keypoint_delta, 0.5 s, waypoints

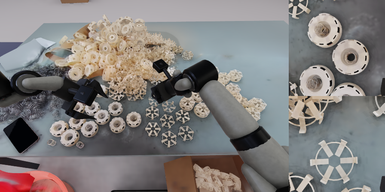R 66 447 328, -34 85 39, 81 6 58, 75. L -153 378 217, 58 81 -3, -38 24 -89, 77. Camera 538, 0 82 57, 100 0 0

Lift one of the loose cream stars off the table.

R484528508517516480517505496 L500507509504496491512492497
